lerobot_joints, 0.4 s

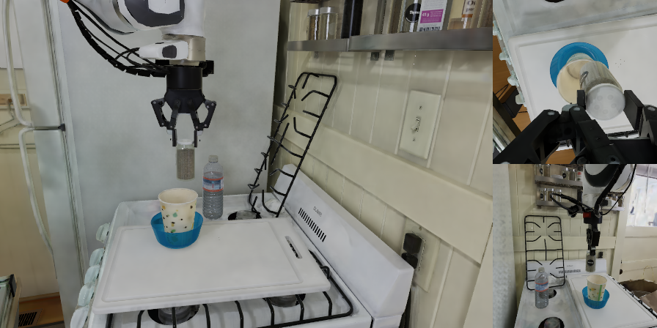R joints 4 -10 13 -124 1 112 130, 472 144 297, -1 -3 -100, 91 -42 0, 41. Camera 260 -548 490, 44 84 -32, 89 -45 5
{"j1.pos": 3.6, "j2.pos": -10.4, "j3.pos": 13.2, "j4.pos": -123.5, "j5.pos": 0.9, "j6.pos": 111.8, "j7.pos": 129.8, "grip.pos": 47}

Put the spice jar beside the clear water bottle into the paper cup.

{"j1.pos": 3.2, "j2.pos": -15.2, "j3.pos": 11.6, "j4.pos": -129.8, "j5.pos": 3.4, "j6.pos": 114.5, "j7.pos": 127.3, "grip.pos": 44}
